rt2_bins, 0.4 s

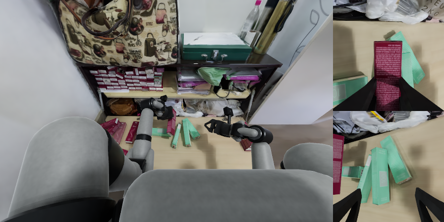R 453 -185 193, 65 38 -66, 4 -88 -47, 69. L 564 34 158, 42 -48 -77, -17 -87 46, 24. Base. Camera 65 61 719, 70 0 -72, 0 -100 0

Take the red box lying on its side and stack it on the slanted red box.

0 128 134 130 142 121 128 56 129 89 133 111 125 127 203 128 128 128
